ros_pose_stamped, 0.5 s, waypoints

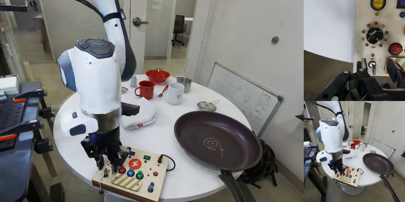R 369 -266 56, 0 -1 -100, 76 -65 1, 37. Camera 322 -597 474, 40 76 -51, 90 -42 7
pose: {position: {x: 0.3694, y: -0.2665, z: 0.0558}, orientation: {x: 0.910, y: 0.416, z: 0.000, w: 0.004}}
gripper: {position: 0.0373}

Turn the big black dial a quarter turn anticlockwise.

pose: {position: {x: 0.3907, y: -0.2370, z: 0.0651}, orientation: {x: 0.914, y: 0.407, z: 0.000, w: -0.001}}
gripper: {position: 0.0368}
